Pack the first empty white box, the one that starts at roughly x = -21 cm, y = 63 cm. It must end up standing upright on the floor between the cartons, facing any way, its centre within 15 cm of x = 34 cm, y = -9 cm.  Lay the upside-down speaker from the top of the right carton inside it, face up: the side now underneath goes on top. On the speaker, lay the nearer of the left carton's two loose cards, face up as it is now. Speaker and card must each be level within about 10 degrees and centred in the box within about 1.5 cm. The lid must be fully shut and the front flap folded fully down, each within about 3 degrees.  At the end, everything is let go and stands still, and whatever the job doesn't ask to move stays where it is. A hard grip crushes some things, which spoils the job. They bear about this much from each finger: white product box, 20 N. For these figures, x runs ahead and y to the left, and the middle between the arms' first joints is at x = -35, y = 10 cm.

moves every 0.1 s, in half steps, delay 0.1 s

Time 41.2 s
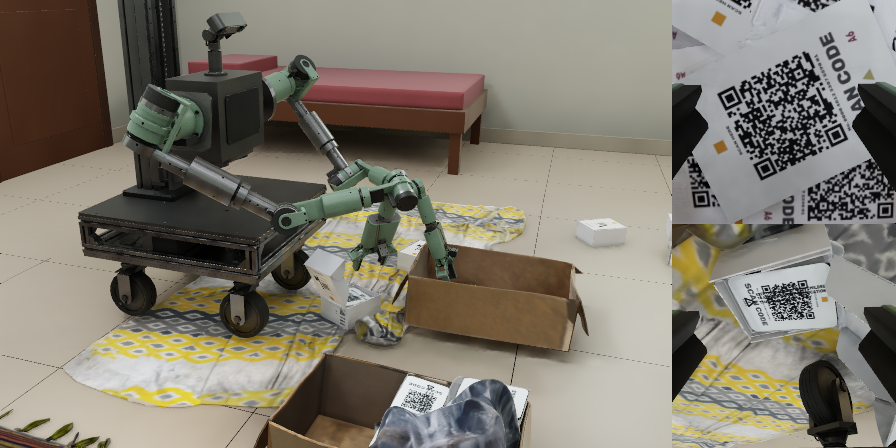C520 R522696687480591537413501451073e468636631 L592727722536593488469500405068e516651794

R477528519509454488485 L501528491500472500489
R469538526512438485486 L500532489500470500492
R466542531512432485479 L501530491500484500495
R466542529512432485489 L501524496
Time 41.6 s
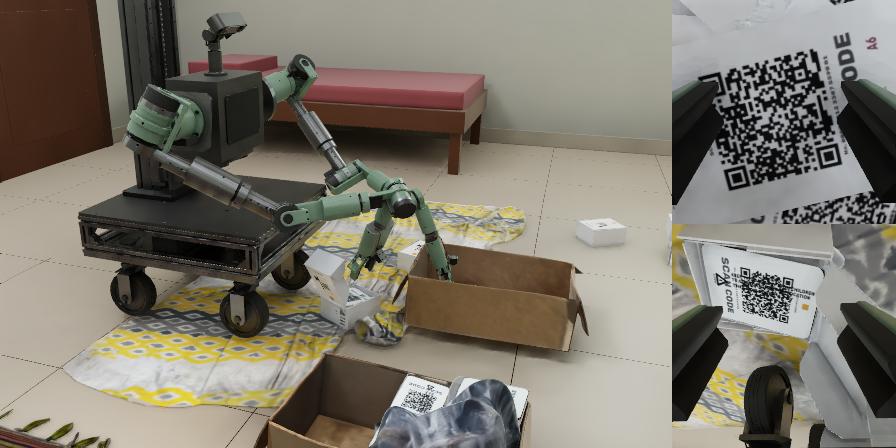C520 R516704691474590535439513422054e468637633 L592733720537593496488500401056e515649787

R465542532514430485480 L499514498e510494503
R466542529513430483487 Le513492506
R466542529513432483479 L499500503500508500500
R466542531514432485489 L497500503500518500500
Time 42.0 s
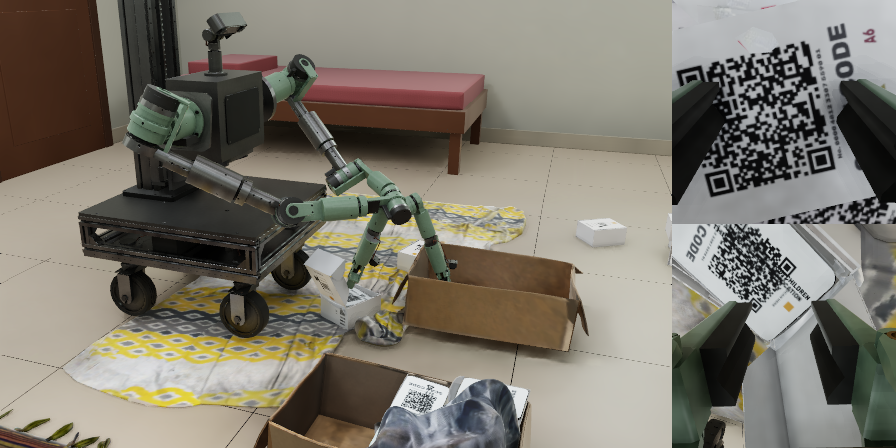C520 R509713697468590528491527404028e467636639 L592735719537593495487500401055e516648786

R468540528512434485483 L495502504502524499500
R468538528512436485491 L495502504502526499500
R474536522509452488487 L495502504502526499500
R483534517506466492500 L493502505502526499500
